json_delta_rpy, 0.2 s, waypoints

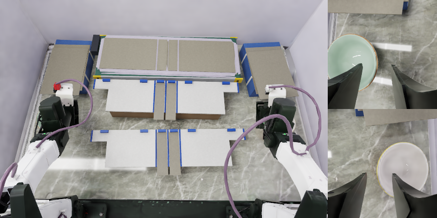R 344 -376 100, 72 -25 -64, -8 -96 27, 44. L 346 381 95, 74 25 -62, 11 -96 -26, 49. Camera 6 6 914, 41 1 -91, 2 -100 0

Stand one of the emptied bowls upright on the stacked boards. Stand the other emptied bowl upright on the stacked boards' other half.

{"right": {"position": {"x": 1.6, "y": -0.4, "z": -2.1}, "rotation": {"roll": 0.0, "pitch": -2.2, "yaw": 0.1}, "grip": 0.52}, "left": {"position": {"x": 0.0, "y": 0.0, "z": 0.1}, "grip": 0.56}}
